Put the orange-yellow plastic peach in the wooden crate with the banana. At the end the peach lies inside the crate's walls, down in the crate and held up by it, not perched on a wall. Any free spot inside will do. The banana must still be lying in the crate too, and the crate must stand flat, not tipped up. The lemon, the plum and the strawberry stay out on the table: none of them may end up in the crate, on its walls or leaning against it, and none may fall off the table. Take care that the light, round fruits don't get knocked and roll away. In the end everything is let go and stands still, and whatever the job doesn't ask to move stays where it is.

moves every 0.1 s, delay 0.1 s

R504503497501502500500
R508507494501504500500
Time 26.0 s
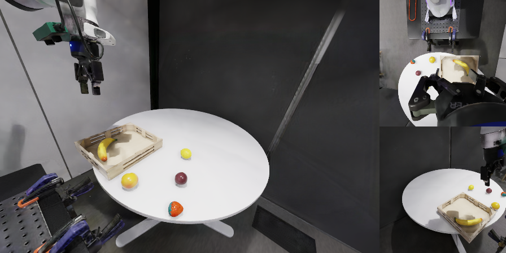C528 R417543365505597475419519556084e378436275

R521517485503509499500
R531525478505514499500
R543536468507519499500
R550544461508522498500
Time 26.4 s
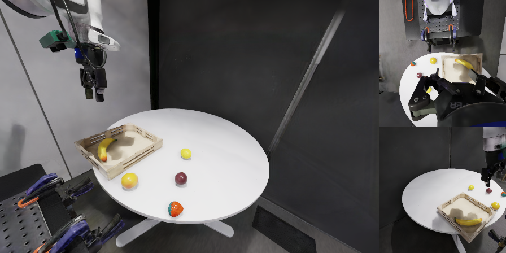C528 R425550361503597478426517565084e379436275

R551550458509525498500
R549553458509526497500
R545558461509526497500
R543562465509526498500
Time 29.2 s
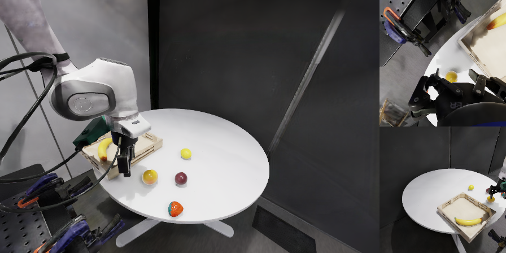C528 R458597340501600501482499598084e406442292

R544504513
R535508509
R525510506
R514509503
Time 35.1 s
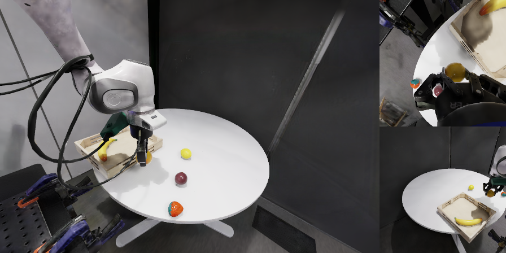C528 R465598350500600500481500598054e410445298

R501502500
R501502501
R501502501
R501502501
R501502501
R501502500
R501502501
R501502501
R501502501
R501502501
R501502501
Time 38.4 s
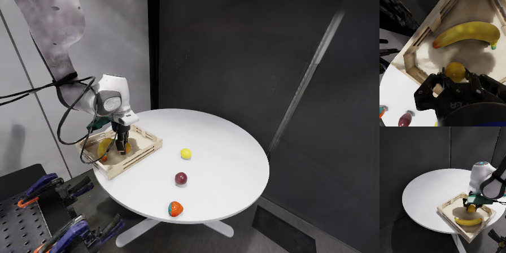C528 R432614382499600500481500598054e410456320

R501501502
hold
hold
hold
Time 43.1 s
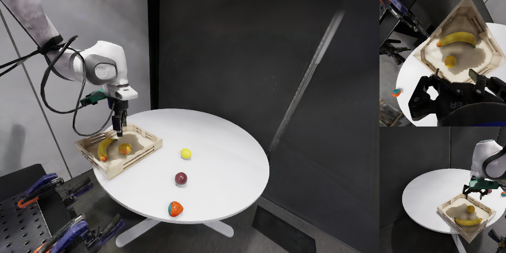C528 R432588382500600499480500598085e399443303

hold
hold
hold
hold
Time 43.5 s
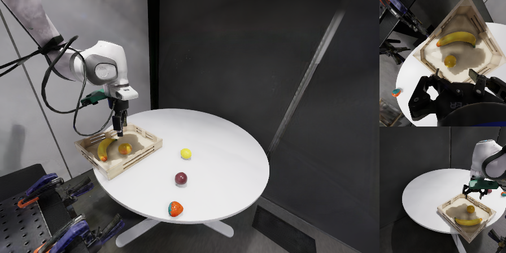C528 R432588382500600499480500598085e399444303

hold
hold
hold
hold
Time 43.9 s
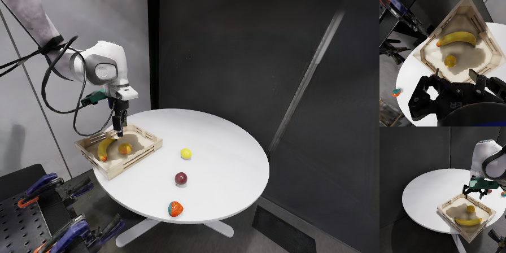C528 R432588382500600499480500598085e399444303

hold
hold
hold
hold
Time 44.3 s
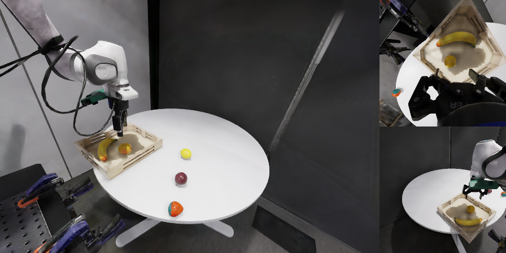C528 R432588382500600499480500598085e399444303

done
